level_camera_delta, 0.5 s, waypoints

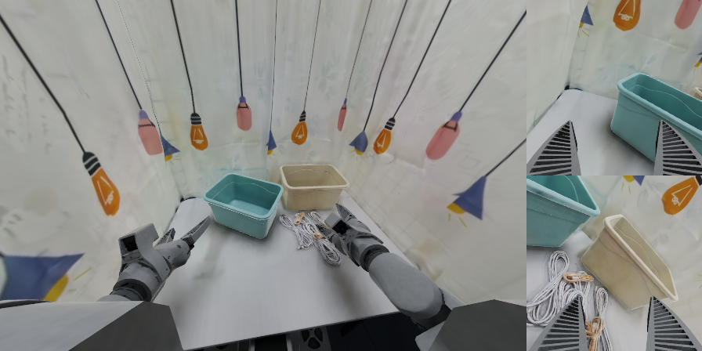R 248 440 393, 0 44 90, 66 -67 33, 98. L -240 419 332, -2 37 93, 94 -30 14, 119. Base. Camera 591, 0 55 84, 100 -1 0

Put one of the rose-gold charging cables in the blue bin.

R474522531486468447484 L500500500 B500500500
